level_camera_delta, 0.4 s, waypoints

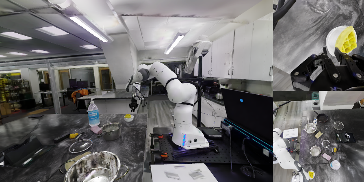R -67 437 1320, -18 97 -16, -73 -24 -64, 24. Camera 540, -1 15 99, 100 5 0

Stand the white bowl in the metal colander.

R496557483500505500501
